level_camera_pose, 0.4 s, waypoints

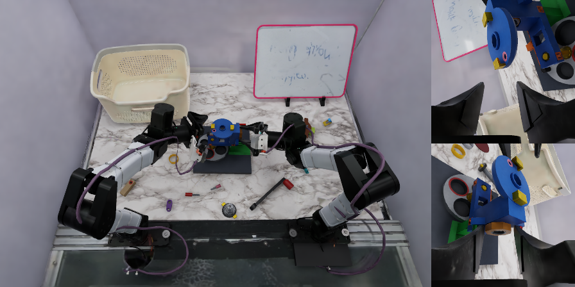R 102 804 493, -96 19 22, 1 -72 69, 46. L -36 763 508, 83 40 38, -27 89 -37, 51. Camera 940, 1 87 49, 100 -1 0
R525701373404519522501428569046 L491691377583540538473589463051

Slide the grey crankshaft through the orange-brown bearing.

R529696372404519521501428569046 L482696376577541548494581441052
